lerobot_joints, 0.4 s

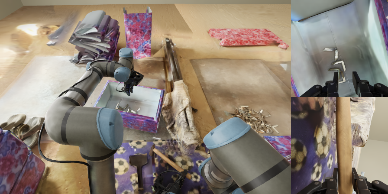R joints 24 -106 -139 -94 70 74, 173 -174 101, 70 -64 -33, 33 -12 93, 27. L joints -97 -116 -76 -77 91 114, 652 136 266, 0 0 -100, -86 51 0, 30. Camera -80 52 1005, 68 -2 -73, -3 -100 0
{"right_j1.pos": 24.1, "right_j2.pos": -105.7, "right_j3.pos": -139.3, "right_j4.pos": -93.5, "right_j5.pos": 69.7, "right_j6.pos": 73.7, "right_grip.pos": 31, "left_j1.pos": -96.8, "left_j2.pos": -115.9, "left_j3.pos": -76.2, "left_j4.pos": -76.7, "left_j5.pos": 91.0, "left_j6.pos": 114.0, "left_grip.pos": 34}

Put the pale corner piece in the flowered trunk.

{"right_j1.pos": 17.5, "right_j2.pos": -87.3, "right_j3.pos": -147.1, "right_j4.pos": -83.2, "right_j5.pos": 70.0, "right_j6.pos": 64.2, "right_grip.pos": 0, "left_j1.pos": -96.8, "left_j2.pos": -115.9, "left_j3.pos": -76.2, "left_j4.pos": -76.7, "left_j5.pos": 91.0, "left_j6.pos": 114.0, "left_grip.pos": 34}
